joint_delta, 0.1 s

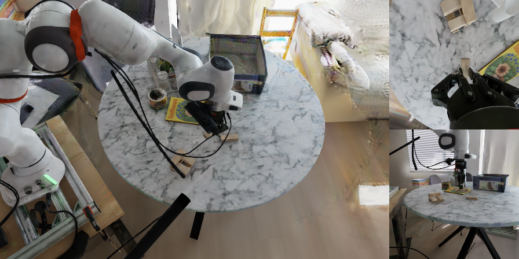R joints -19 32 -7 -103 7 135 -28, 588 -277 81, -2 2 -100, 4 100 2, 24. Camera 131 -729 942, 38 47 -80, 78 -63 0

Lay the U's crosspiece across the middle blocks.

R476431505389488553413487
